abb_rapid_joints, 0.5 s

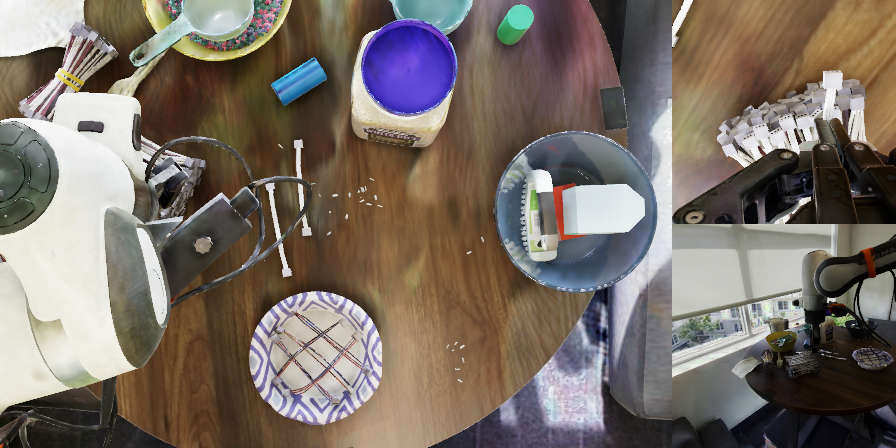R joints 2 24 13 -85 -5 108 -26, 659 156 92, -1 2 -100, -68 73 2, 4. Camera 614 -64 852, 5 3 -100, 0 -100 -3
MoveAbsJ [2.5,24.0,12.9,-85.1,-4.6,108.3,-26.1], vmax, fine, tool0;
g_MoveTo 3.8;

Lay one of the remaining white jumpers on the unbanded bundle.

MoveAbsJ [3.0,26.0,15.9,-83.4,-7.7,107.9,-40.5], vmax, fine, tool0;
g_MoveTo 0.0;
